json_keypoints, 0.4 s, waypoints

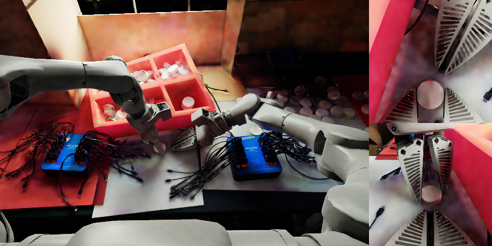R 516 11 19, -3 81 -59, 100 3 0, 9. L 514 71 19, 9 -18 -98, -90 -44 0, 48. Camera -34 -32 801, 65 0 -76, -2 -100 -2
{"right": {"points": [519.5, -85.7, 89.7, 501.8, 10.5, 18.8, 530.4, 11.5, 18.7]}, "left": {"points": [504.1, 92.1, 136.6, 483.9, 56.1, 18.9, 544.9, 86.1, 18.9]}}

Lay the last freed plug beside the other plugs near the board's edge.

{"right": {"points": [457.4, -105.6, 112.2, 431.1, -15.4, 37.0, 450.8, -11.8, 37.1]}, "left": {"points": [505.2, 53.5, 280.4, 520.9, 7.2, 166.9, 558.0, 52.4, 168.7]}}
